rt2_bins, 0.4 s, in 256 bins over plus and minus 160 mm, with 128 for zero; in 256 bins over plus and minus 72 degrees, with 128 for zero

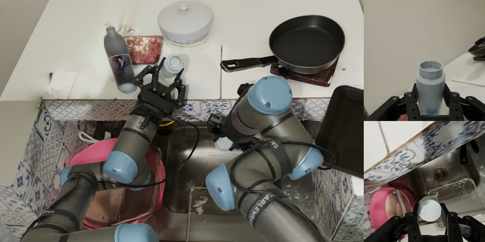R 605 25 342, 30 28 -91, -31 -88 -37, 43. L 749 164 472, 93 -33 17, -21 -84 -50, 48. Camera 19 8 1169, 61 13 -78, 9 -99 -9

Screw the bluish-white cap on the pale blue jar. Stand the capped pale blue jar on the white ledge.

0 147 153 193 137 120 121 247 128 128 128 128 128 128 229
